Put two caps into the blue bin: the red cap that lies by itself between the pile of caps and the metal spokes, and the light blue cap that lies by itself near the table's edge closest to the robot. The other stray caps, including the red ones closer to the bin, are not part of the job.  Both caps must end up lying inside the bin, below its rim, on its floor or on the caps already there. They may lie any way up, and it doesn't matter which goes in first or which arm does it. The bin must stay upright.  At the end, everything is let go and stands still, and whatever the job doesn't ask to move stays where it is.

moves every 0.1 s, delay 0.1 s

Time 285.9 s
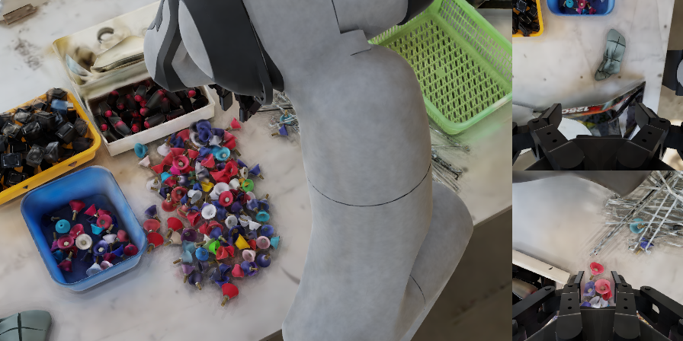C558 R496761441501600500579499438031e514616363 L395699346497600501550502414085e456615243

R500502501
hold
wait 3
R500507500
R500512500
R501514501
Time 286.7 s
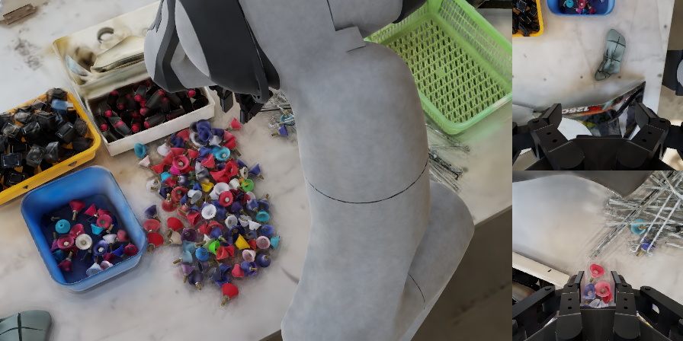C558 R496763441500600500579500438031e513616365 L395699346497600501550502414085e456615243

R500508502
R500504501
R500505501
R500508500
R500509501
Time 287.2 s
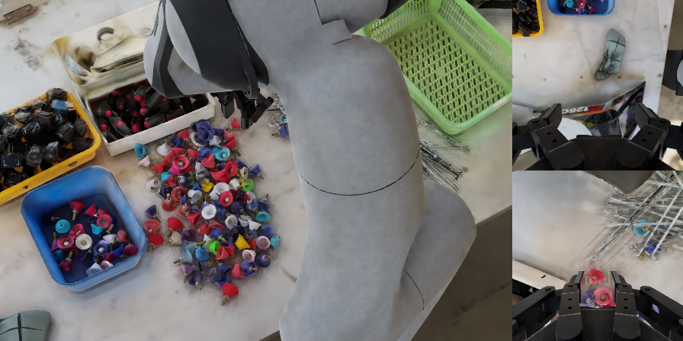C558 R496767442500600500579500438031e511619367 L395699346497600501550502414085e456615243

R500508501500500501500
R500505501
R500502501500500501469
R499501501501500500469
R500501500501500500472
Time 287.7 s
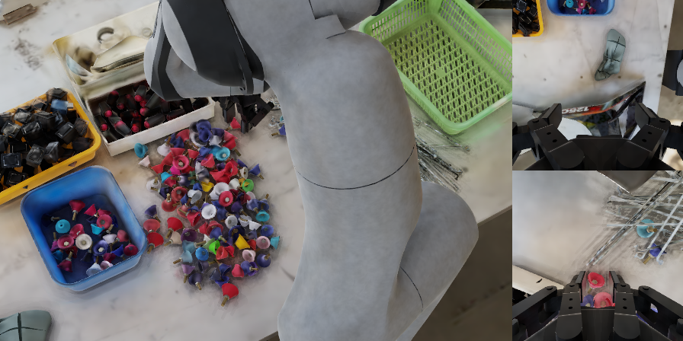C558 R496770442499600500579500438024e510620369 L395699346497600501550502414085e456615243

R501501500500500500480
R501501499500500500480
R501501499500500500480
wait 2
R500481506
R499461513
R489456503
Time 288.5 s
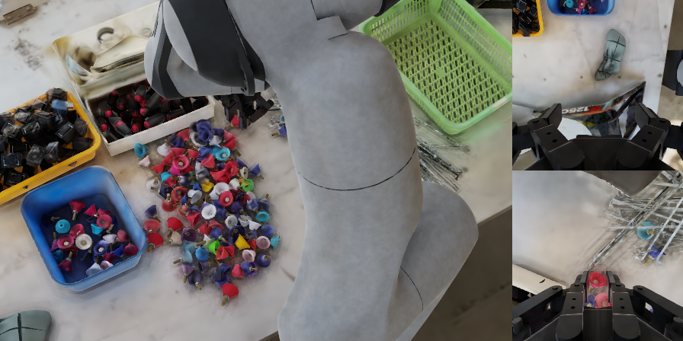C558 R496766444499600501579501439020e511619368 L395699346497600501550502414085e456615243

R482469487
R477489474
R477491474
R479491475
R480493473
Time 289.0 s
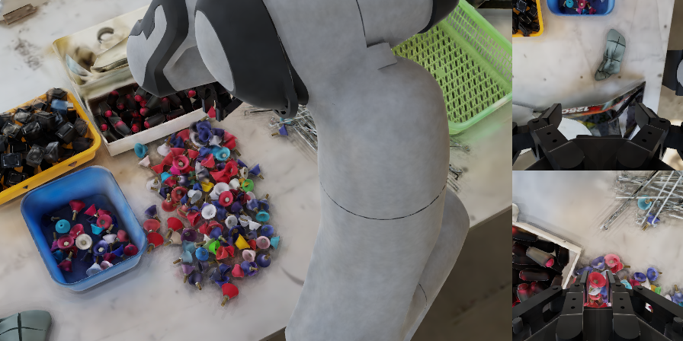C558 R486754435499600500579501439020e518612357 L395699346497600501550502414085e456615243

R479497472
R478497473
R478497474
R478497473
R478497473500500499490
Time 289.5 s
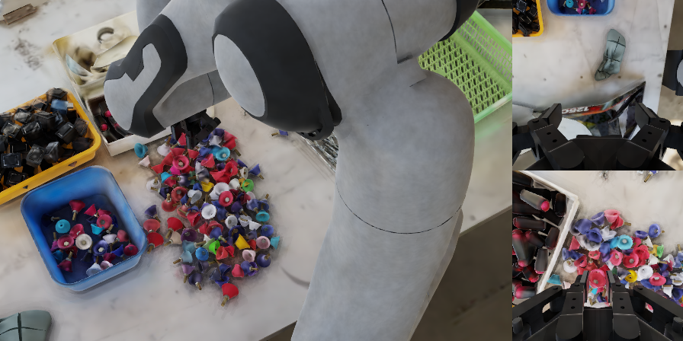C558 R475753421499600500579500439020e521610351 L395699346497600501550502414085e456615243

R478497473
R477496473
R478496473
R479497472
R479497473
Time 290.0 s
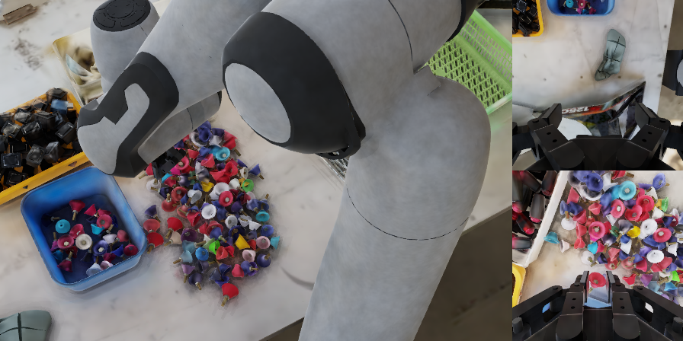C558 R463752406500600500579500439020e522609347 L395699346497600501550502414085e456615243

R478497473
R478497473
R478498473
R478498473
R478500473
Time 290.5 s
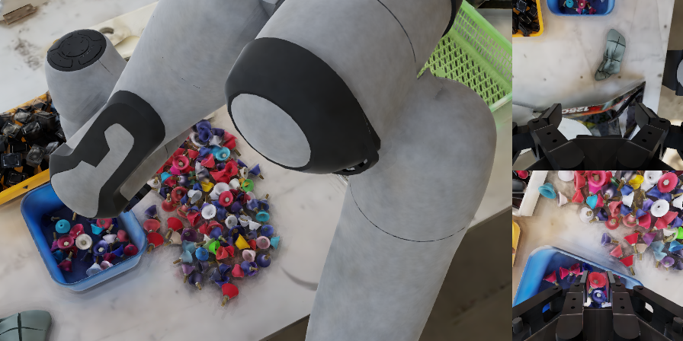C558 R452752391500600500579500439020e520609344 L395699346497600501550502414085e456615243

R477502473
R477506474
R478508478
R486506487
R491509492
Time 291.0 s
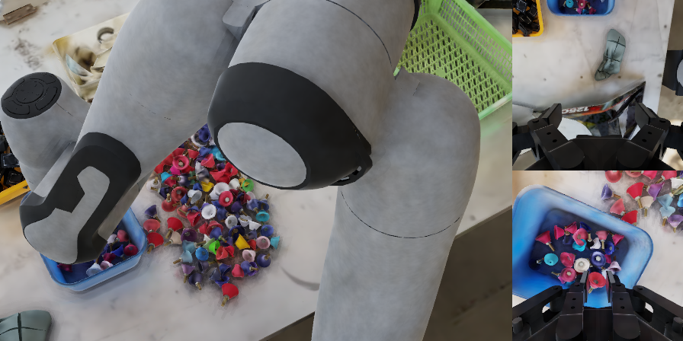C558 R442754378501600500579499439020e515610342 L395699346497600501550502414085e456615243

R493511494
R492514492
R492511494
R494505497
R497504499
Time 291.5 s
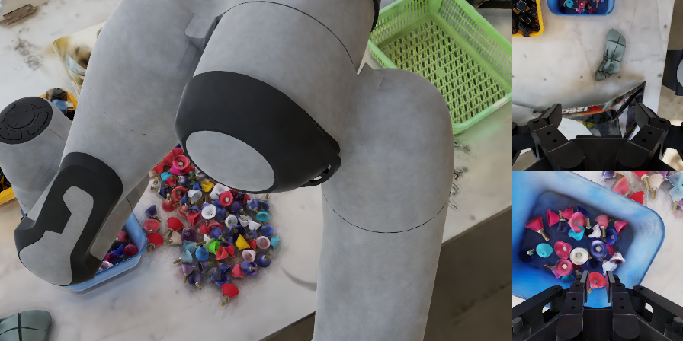C558 R439760374501600500579499439020e508612343 L395699346497600501550502414085e456615243

R498506500
R498507501
R498507500
R497506500
R498504500
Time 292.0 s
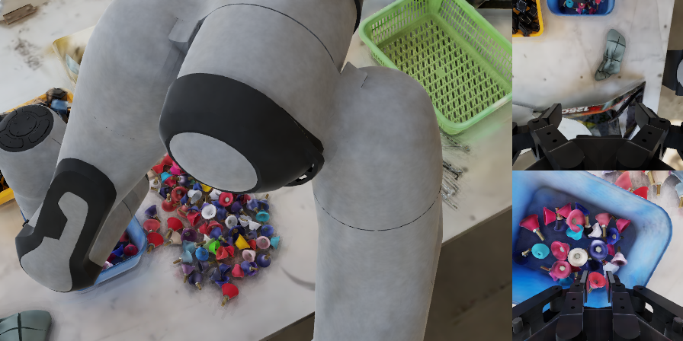C558 R439764374501600500579499439020e505613344 L395699346497600501550502414085e456615243

R498501501
R498499501
R498499501
R498499501
R498499501
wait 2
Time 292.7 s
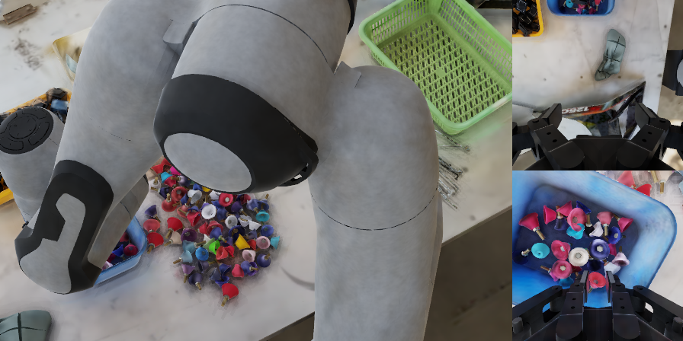C558 R438764374500600500579500439020e504614344 L395699346497600501550502414085e456615243

hold
R500500500500500500514
R500501500500500500511
R500501500500500500511
R500500500500500500505
R500487500
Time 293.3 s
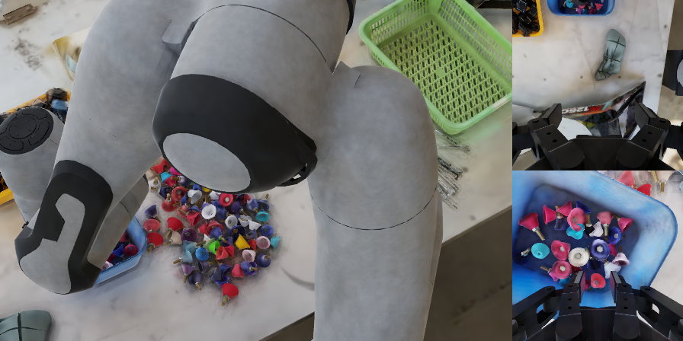C558 R438764374500600500579500439031e506613344 L395699346497600501550502414085e456615243

R500475500
R501458500
R503453500
R503457500500500499540
R503463500500500499540
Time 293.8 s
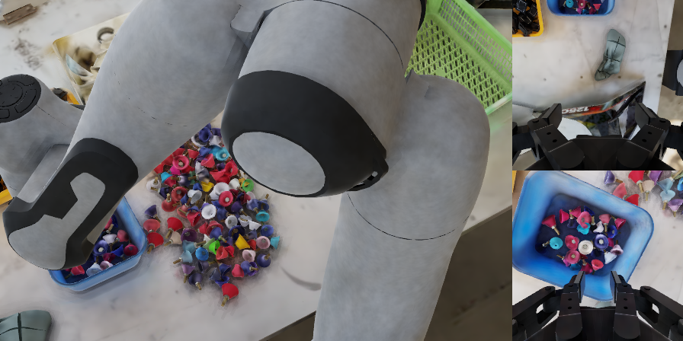C558 R438748374500600500579500439032e518609340 L395699346497600501550502414085e456615243

R502481500500501499540
R502495500500501499540
R502504500500500499534
R500502500501500500526
R500499500501500501518
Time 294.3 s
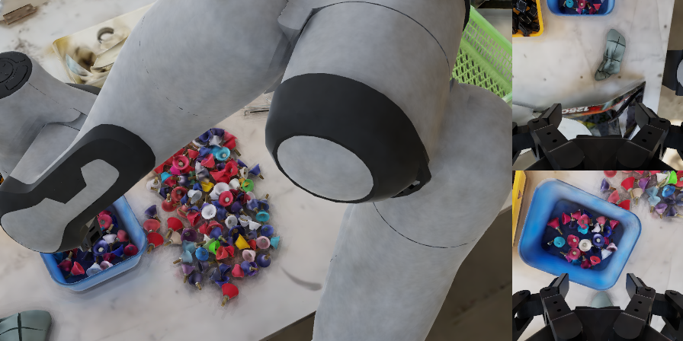C558 R438741374501600499579499438072e524607338 L395699346497600501550502414085e456615243

R501499500500500500509
hold
hold
hold
hold
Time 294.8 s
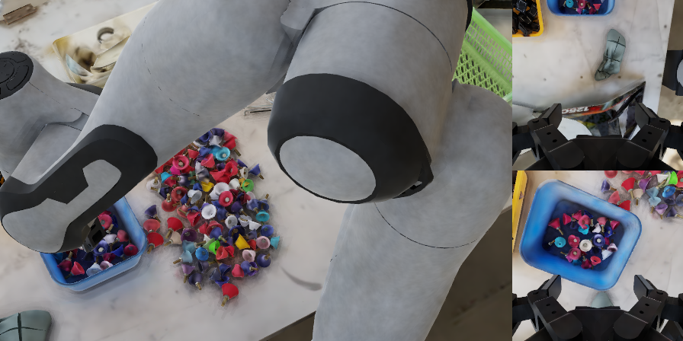C558 R438741374500600500579499438085e525607338 L395699346497600501550502414085e456615243

hold
hold
hold
hold
hold
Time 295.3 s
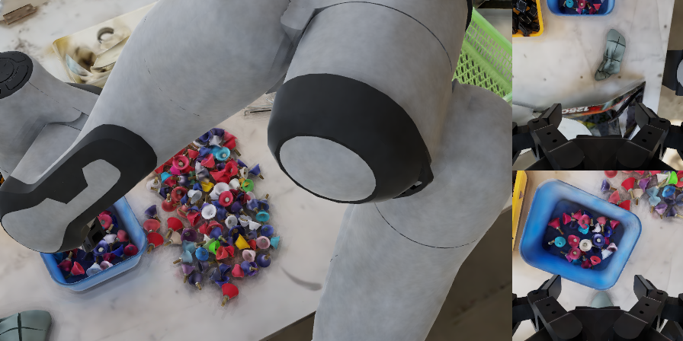C558 R438741374500600499579499439085e525607338 L395699346497600501550502414085e456615243

hold
hold
hold
hold
hold
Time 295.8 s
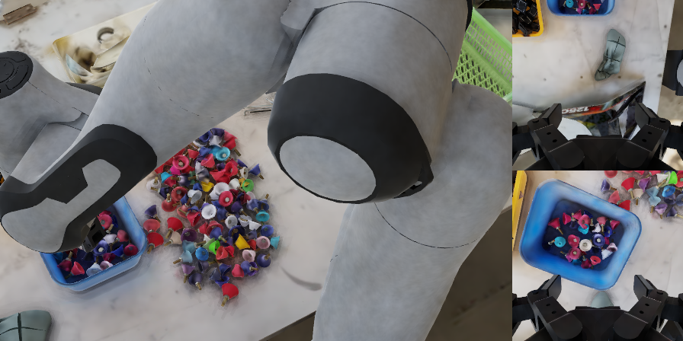C558 R438741374500600499579499439085e525607338 L395699346497600501550502414085e456615243

done
